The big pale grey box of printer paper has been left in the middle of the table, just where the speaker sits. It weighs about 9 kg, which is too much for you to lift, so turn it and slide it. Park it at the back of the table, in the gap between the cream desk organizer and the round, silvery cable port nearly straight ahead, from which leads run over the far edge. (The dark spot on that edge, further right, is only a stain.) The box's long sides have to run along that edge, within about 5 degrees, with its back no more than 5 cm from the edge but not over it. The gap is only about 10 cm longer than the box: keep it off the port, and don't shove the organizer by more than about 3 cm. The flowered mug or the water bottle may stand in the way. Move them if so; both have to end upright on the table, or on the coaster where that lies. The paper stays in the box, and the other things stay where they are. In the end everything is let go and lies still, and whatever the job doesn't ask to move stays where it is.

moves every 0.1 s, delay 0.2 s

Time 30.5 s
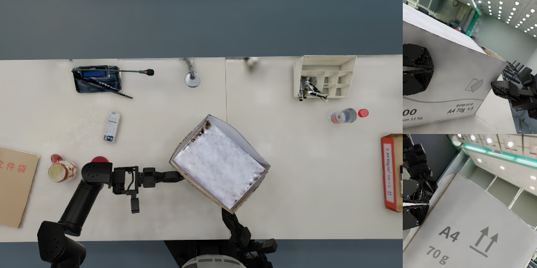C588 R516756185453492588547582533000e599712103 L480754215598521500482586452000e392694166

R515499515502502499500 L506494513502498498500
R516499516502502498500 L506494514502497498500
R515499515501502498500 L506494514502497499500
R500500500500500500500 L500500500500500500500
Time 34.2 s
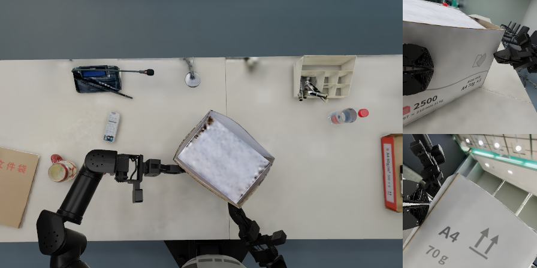C588 R522756189446492584546581537000e607708108 L481758220589544487455585473000e395689175

R514497516502502499500 L506493513503497499500
R514497516 L506492513502497499500
R514497516502502498500 L506492513502497499500
R514497516 L506493512502497498500
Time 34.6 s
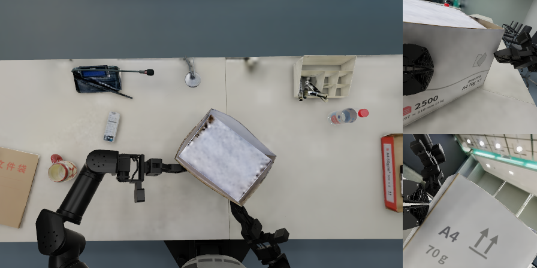C588 R524756190445492583546580538000e609707110 L483758221589545489454585473000e394688175

R515497516502501498500 L506493512502497498500
R515497516 L506493512502497499500
R515497517502502498500 L507493513502497499500
R514497517502502499500 L506493512502497498500
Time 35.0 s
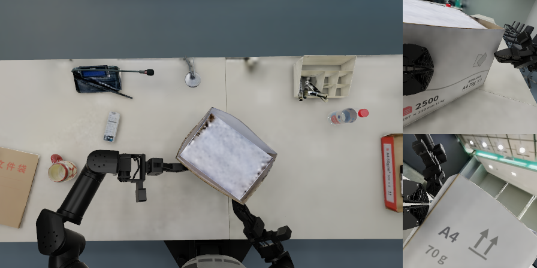C588 R526756192443493582546580539000e611706111 L484758222589545490454585473000e394688175

R514497517 L506493512502497499500
R514496517502502498500 L506493512502497499500
R514496517502502498500 L506493512502497498500
R514496517502502498500 L505493512502497498500
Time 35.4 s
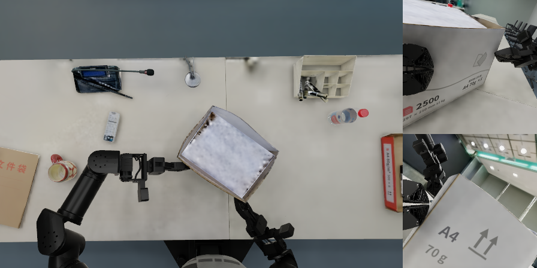C588 R528756194441493581546579540000e613705113 L485758224589546492454585473000e394688175

R514496517502502498500 L506493512502497499500
R515496518502503498500 L506493512502497499500
R514496518502502499500 L505493512502497499500
R513496517 L505493512502497499500
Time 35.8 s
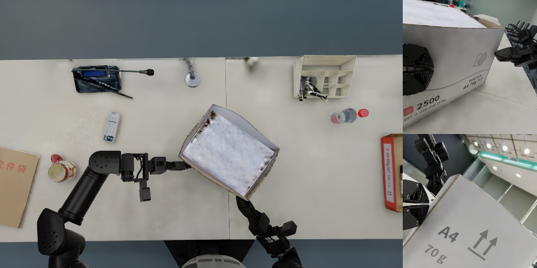C588 R530757195440494580547578541000e615703114 L486758225589546493454585473000e394688175

R514496518502502498500 L505493512502497499500
R514496518502502498500 L505493512502497499500
R514496517502502498500 L505493512501497499500
R514495518502503499500 L505493512501497499500
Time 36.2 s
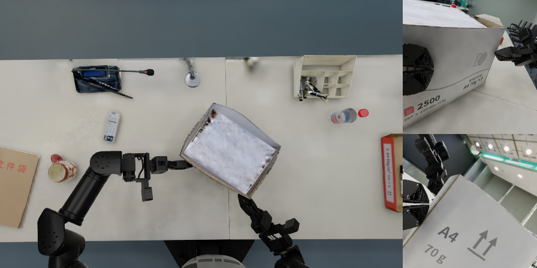C588 R532757197439494579547578542000e616702116 L488758226588546495454585473000e394688175

R514495518502502499500 L505493512502497499500
R514496518503502498500 L505493512502497499500
R514495518503502498500 L504493512502497499500
R513495517502502498500 L504493512502497499500
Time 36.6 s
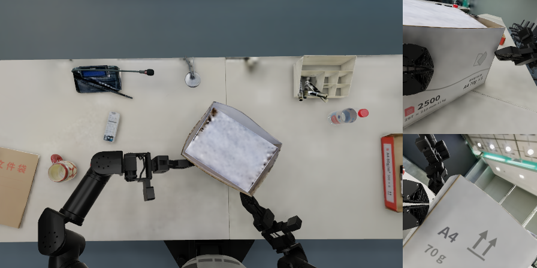C588 R534757199438495578547577543000e618701117 L489758227588547496454584472000e394689175

R514495518502502498500 L505493512502497499500
R513495518502502499500 L504493513502497499500
R513495518502502499500 L504493513502497499500
R513495518502502498500 L504493512502497499500
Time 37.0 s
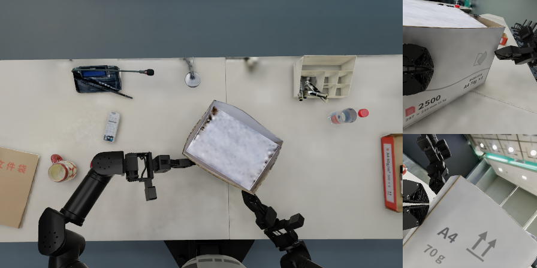C588 R536757200436495577547576544000e619699118 L490757228588547498454584472000e394689175

R514495518503502498500 L505493513502497499500
R514495518503502498500 L504493513502497499500
R513496518502502498500 L504493513502497499500
R513496518502503499500 L504493512502497499500
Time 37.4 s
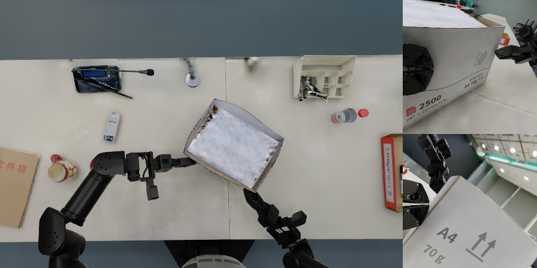C588 R538756202435496576547576545000e620698120 L492757229588548499454584472000e394689175

R514495519502503499500 L504493513502497499500
R513495518502502498500 L504494512501497499500
R512495516502502498500 L503494511501498499500
R512495516502503499500 L503494511502498499500
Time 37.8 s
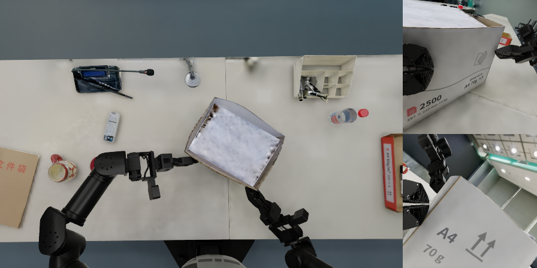C588 R539757204434496575547575545000e621697121 L493757230588548500454584471000e394689175

R511495516502502499500 L503494512502497499500
R511495516502502498500 L503493512502497499500
R511495516503502498500 L502493511502497499500
R511495516502502499500 L502493511502498499500
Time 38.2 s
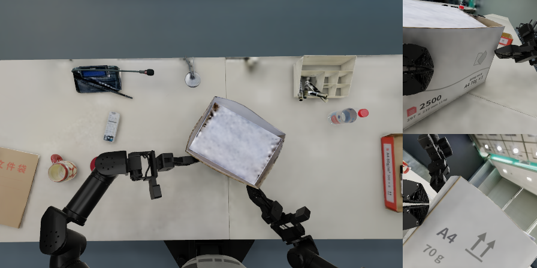C588 R541756205433497574548575546000e622696122 L493757231588548501454584471000e395689175

R511495516502503499500 L502493511
R511495516502503499500 L502493511
R511495516502503499500 L502493511502497499500
R511495516502503498500 L502493511502497499500
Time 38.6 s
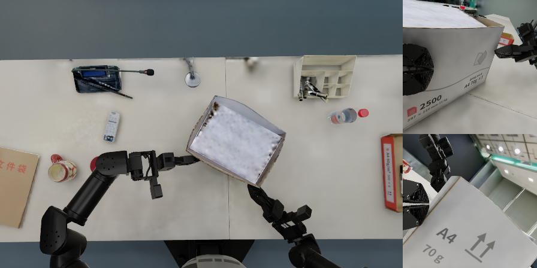C588 R541756206432497574548575546000e623696122 L494757231588548502455584471000e395689175

R511495516503503498500 L502493511
R510495515503502499500 L501494511
R510495515502502499500 L501494511
R511495516502503499500 L501493511
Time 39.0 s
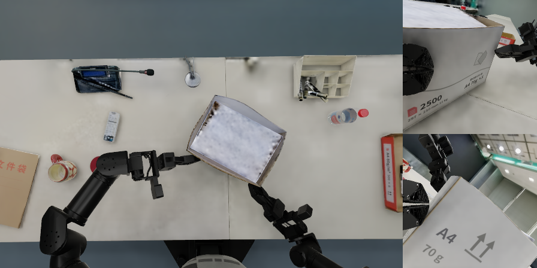C588 R542756207432497573548574547000e623695123 L495757232588548503455584471000e395689175

R511495516502503499500 L501493511
R511495516502503499500 L502493511
R511495516502503498500 L502493512502497500500
R511495516502503498500 L501493512502497500500
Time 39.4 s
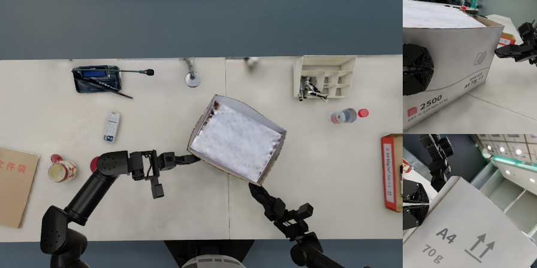C588 R543756207432497573548574547000e623695123 L495757232588548503455584471000e395690175

R509496514502503499500 L501493511
R507496511502503499500 L500493510
R507496512502503499500 L500493510
R507496512502503499500 L500493510
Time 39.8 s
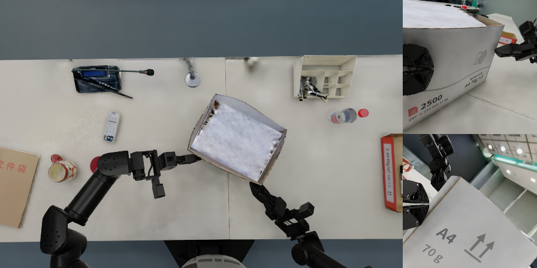C588 R543756208432498573549574547000e623694123 L495757233587549504454584471000e395689175

R508495512502503499500 L500493510
R508495512502503499500 L500493510
R507496512502503499500 L500493510
R507496512502503499500 L500493510
R507495512502503499500 L500493510
R508495512502503499500 L500493510
R508496512502503500500 L500493510
R507496511502503500500 L500493510
R507496512502503499500 L500493510
R508496512502503499500 L500493510
R508496511502503499500 L500493510
R508495513502503499500 L500493510
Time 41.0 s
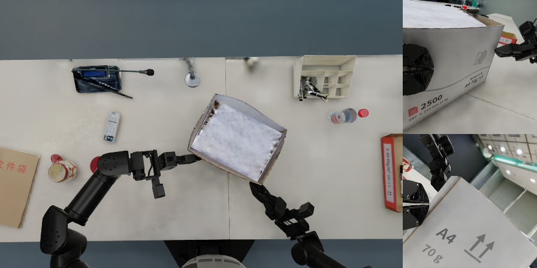C588 R543756208432498573548574548000e623695124 L495757233587549504454584471000e395689175

R509495514502502499500 L501493511
R510495515 L502493512501497499500
R511495517502502498500 L502493513501497499500
R513495518502502498500 L503493513502497499500
R513495519502502498500 L503493514502497499500
R513495519502502498500 L503493514502497499500
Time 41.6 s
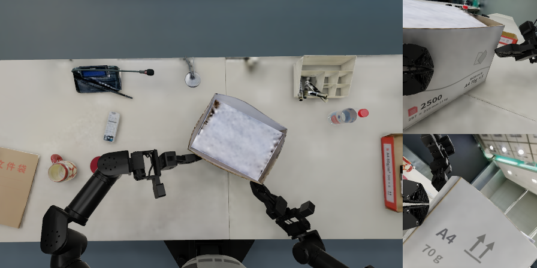C588 R544756209431498572548573548000e624694124 L496757233587549504454584470000e395690175

R513495519502502498500 L503493513502497499500
R513495519502502498500 L503493513502497499500
R513494519502502498500 L503493513502497499500
R513494519502502498500 L503493513502497500500
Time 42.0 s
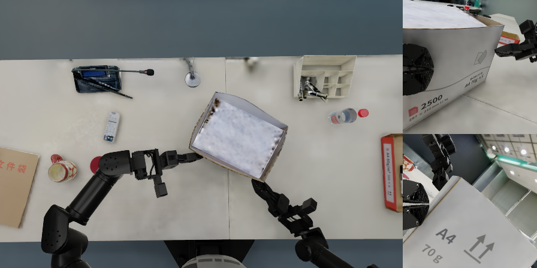C588 R546757211429500571548573549000e625692126 L497757235587549506455584470000e395690175

R513494519502502498500 L503493513502497500500
R513494519502502498500 L502493513502497499500
R513494519502502498500 L502493513502497499500
R513494519503502498500 L502493513502497499500
